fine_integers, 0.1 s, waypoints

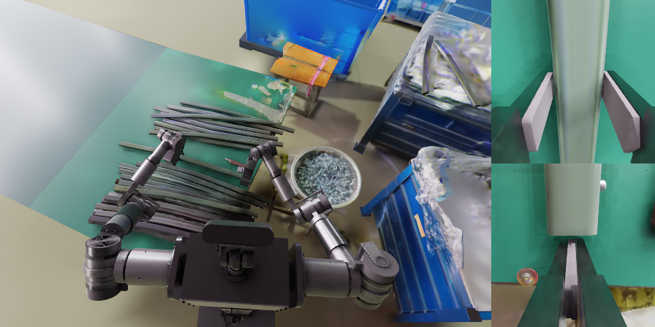R 537 -10 24, 12 11 -99, 96 -26 9, 0. L 638 350 26, 20 -6 -98, 94 -27 21, 30. Camera -127 -9 1345, 49 0 -87, 5 -100 3
53746,-972,2405,-24687,-19059,-2535,0,63815,34977,2565,23678,17862,1837,2974

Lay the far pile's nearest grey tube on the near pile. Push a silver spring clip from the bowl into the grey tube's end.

53774,-889,2490,-24646,-19019,-2620,0,63809,34935,2562,23609,17737,1887,0
